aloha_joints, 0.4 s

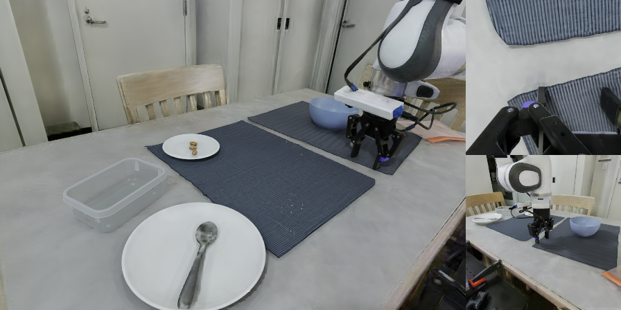R joints -17 24 -2 -144 0 168 80, 429 -145 9, 0 0 -100, 99 -17 0, 60. Camera 194 504 324, 66 -59 -47, -65 -76 5
[-0.300, 0.419, -0.027, -2.516, 0.006, 2.936, 1.388, 0.68]

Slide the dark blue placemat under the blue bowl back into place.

[-0.305, 0.415, -0.023, -2.442, -0.019, 2.859, 1.314, 0.68]
